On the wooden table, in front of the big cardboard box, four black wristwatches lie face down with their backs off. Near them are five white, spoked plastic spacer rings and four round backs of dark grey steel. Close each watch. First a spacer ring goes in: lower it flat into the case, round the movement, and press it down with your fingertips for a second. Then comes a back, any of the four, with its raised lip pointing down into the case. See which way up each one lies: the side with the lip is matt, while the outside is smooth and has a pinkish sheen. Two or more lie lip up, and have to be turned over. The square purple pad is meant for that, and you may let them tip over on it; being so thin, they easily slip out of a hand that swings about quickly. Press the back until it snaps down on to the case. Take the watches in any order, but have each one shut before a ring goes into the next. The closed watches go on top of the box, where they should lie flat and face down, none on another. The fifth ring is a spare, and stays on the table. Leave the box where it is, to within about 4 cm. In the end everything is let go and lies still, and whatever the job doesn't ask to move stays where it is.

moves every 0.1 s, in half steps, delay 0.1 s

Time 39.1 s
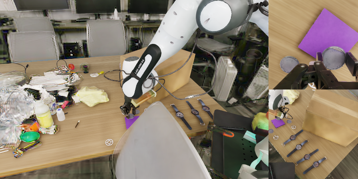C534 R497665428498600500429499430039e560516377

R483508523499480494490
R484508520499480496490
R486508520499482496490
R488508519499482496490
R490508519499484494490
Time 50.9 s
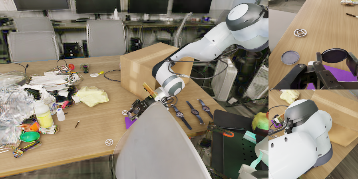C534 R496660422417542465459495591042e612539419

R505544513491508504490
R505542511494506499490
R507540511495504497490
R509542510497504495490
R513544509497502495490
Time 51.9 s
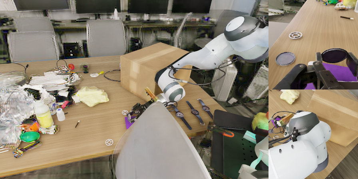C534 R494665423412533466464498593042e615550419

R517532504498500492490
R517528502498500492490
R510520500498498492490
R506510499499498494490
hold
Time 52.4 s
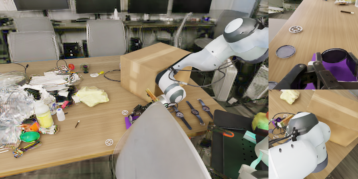C534 R496669423413535466464499593042e615551419

hold
hold
hold
hold
hold
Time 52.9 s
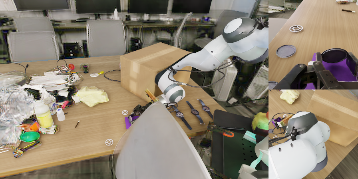C534 R496669423413535465463500593042e614551419

hold
R502498501500500500514
R502498501500500500513
R502498501500500500513
R502498500500500500508
hold
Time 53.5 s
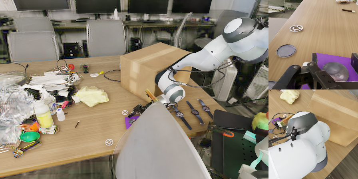C534 R496669423413536465463500593054e614551419

hold
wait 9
R502494501514500488500
R503490503525498477500
R500482502536496471500
R495474497541494465500
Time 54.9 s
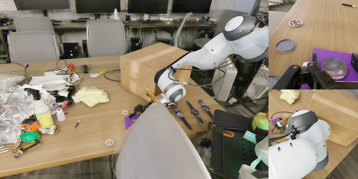C534 R498670424416543468463497593054e613547419

R494474493542492463500
R496476491542490461500
R498480492542488461500
R499482494540486461500
R501486496537484460500
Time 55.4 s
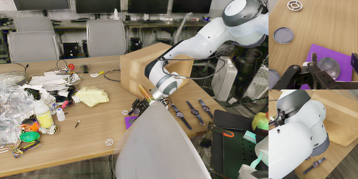C534 R498667425431569479456483588054e603533415

R503488497533484457500
R501488498532484455500
R500486498530482455500
R497488495528478454500
R498492490525476453500
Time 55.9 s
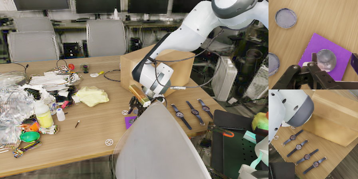C534 R499666426451587489444479580054e584519404

R500498484519474452500
R502506481515474453500
R503516481511472452500
R504526483506472451500
R501542485503476460500
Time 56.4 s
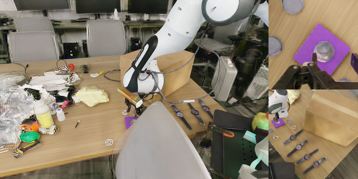C534 R500662426483598499428488568054e562512377

R497556488501482471500
R495568489499484480500
R497570488498486484500
R495566487497486488500
R490560484497488488500
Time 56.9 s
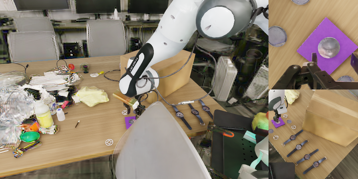C534 R501665427497600501423497564054e556515369

R487558481496488491500
R486556479496488493500
R488550476497490495500
R490546476497490495500
R490540476497490495500
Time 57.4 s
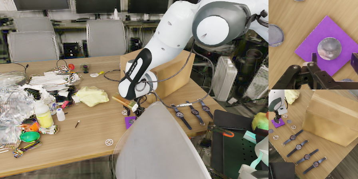C534 R501669428499600501422499563054e555519370

R488536476495490495500
R488536476495490495500
R490536476495490495500
R491532480497490497500
R492526485498492499500
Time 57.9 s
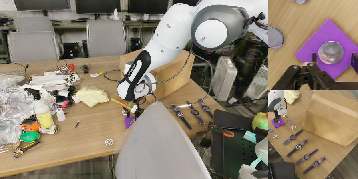C534 R501670427501600500421501562054e554521369

R496514491
R497504497
hold
hold
hold
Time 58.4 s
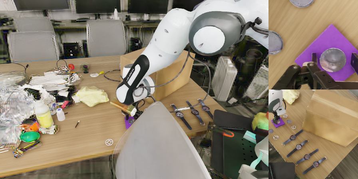C534 R500674425502600500420502559055e553524369

hold
hold
hold
hold
R504498499
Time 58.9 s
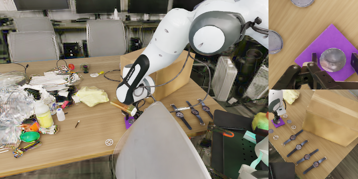C534 R500674425501600499419502559055e553524369

R504498499
R504498499
R504498499
R504498499
R504498499
R504498499500502500460
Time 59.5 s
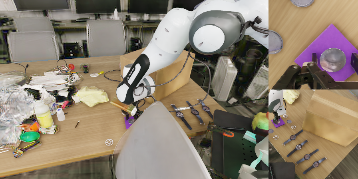C534 R499674425501600499419502559055e554524370

R504496499500502500460
R503498497500502500460
R505500495500500498460
R505500495500500498460
R503500495500500498460
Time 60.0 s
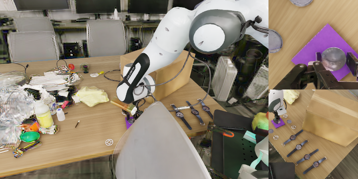C534 R499673425501600499419501559041e554523370

R503486495500500498460
R503472495
R515454501502498500490
R525434508502494500490
R547438517502484501490
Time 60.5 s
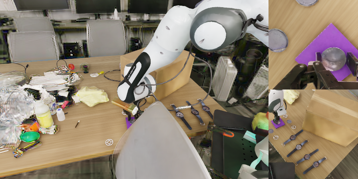C534 R502672424502600497420503559041e554521370

R566446527505476503490
R582460531505472503490
R561472530505478505490
R561478530505476505490
R559480531506472507490
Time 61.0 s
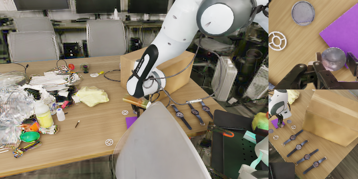C534 R516668427504600497413505549041e558513372

R566480535506470507490
R551478533506476507490
R554478536506474507490
R557476538506472507490
R565478540506468507490
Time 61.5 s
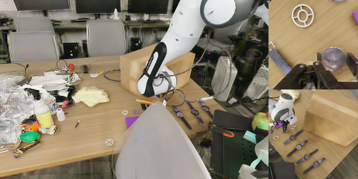C534 R530669430504600496406505535041e563510378

R550478537508474506490
R555478538508474506490
R557480539508472506490
R566480541506470507490
R551480541506476507490
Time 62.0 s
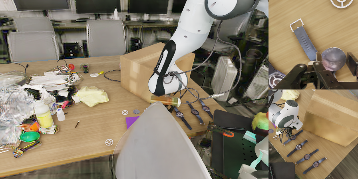C534 R545669433504600496402504519041e569507384

R556480544508476508490
R559480545508474508490
R565480546508470506490
R552480543508476506490
R545480542508478506490
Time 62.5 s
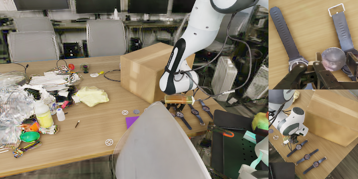C534 R560670436503600496400503503041e577505391

R535480541508480506490
R530480540510482506490
R524480539510484506490
R520480538509486504490
R513480538509488504490
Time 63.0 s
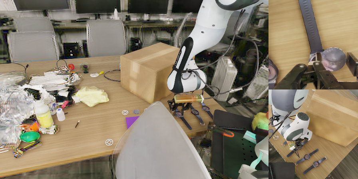C534 R569670438502600496400502492041e583504395

R509480537509490504490
R507482537509492504490
R507482537510492506490
R508482539510492506490
R503482538509494504490
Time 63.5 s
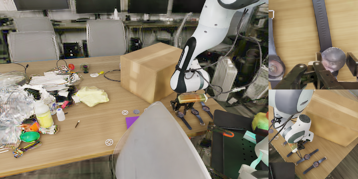C534 R573670438502600496401502487041e585504397

R499480537509496504490
R492480535509498504490
R490480533509498504490
R490480533509498504490
R492480535509498504490
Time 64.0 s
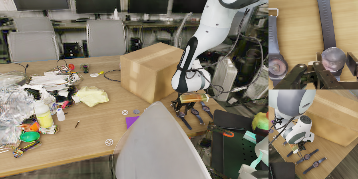C534 R574670439502600496401501486041e587504398

R493484529507498502490
R497490519
R499496511
R499500504
hold
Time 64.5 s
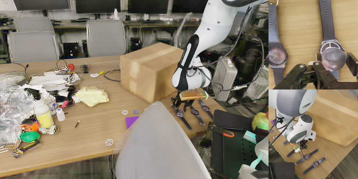C534 R573667443500600500401500485041e588503397

R500504500
R500504500
R500504500
R500504500
R500504500
R500504500
R500504500
R500504500
R498514500
R496524499
R498528499
R496530501
R496524501
R497520503
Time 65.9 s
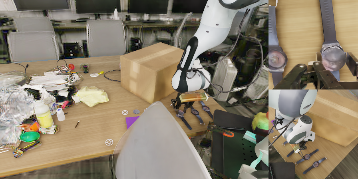C534 R574669442501600499401501484041e587504398

R497514503
R497510503
R497508503
R497508503
R497508503
